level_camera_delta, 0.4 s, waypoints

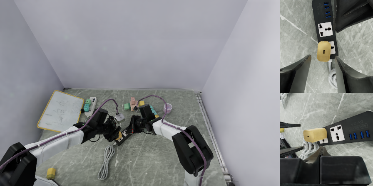R -67 781 389, -76 61 22, 65 69 32, 0. L -135 765 372, 56 73 39, 58 -1 -81, 48. Camera 864, 1 74 67, 100 -1 0

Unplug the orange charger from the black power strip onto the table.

L503499503502501500500
